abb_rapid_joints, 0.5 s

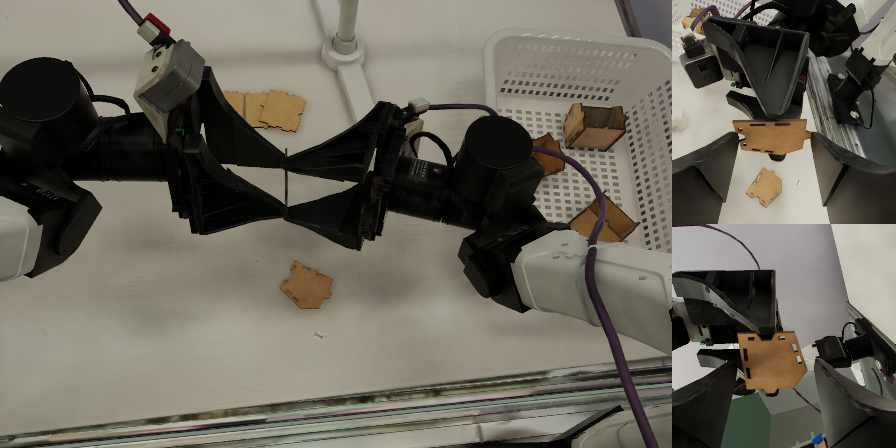R joints 26 92 33 50 -47 102, 270 -9 188, 29 95 -12, -35 -1 -94, 65. L joints -24 93 41 52 66 -20, 270 13 202, 1 -100 0, -94 -1 34, 60. Camera 21 5 719, 37 -9 -93, -2 -100 9
T_ROB_R: MoveAbsJ [26.1,92.4,32.9,50.3,-46.6,102.0], vmax, fine, tool0;
T_ROB_R: g_MoveTo 64.8;
T_ROB_L: MoveAbsJ [-23.7,92.7,40.8,52.2,66.0,-20.2], vmax, fine, tool0;
T_ROB_L: g_MoveTo 59.5;

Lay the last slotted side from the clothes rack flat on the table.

T_ROB_R: MoveAbsJ [26.1,92.5,33.0,51.2,-46.7,102.3], vmax, fine, tool0;
T_ROB_R: g_MoveTo 53.6;
T_ROB_L: MoveAbsJ [-23.8,92.5,40.6,52.0,65.5,-20.3], vmax, fine, tool0;
T_ROB_L: g_MoveTo 49.0;
